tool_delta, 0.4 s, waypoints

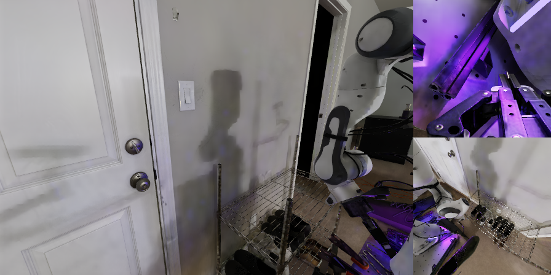R 560 498 399, 25 64 -72, -59 -49 -64, 5. Camera 533, -1 27 96, 100 3 0

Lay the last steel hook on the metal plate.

R494495497498498501495
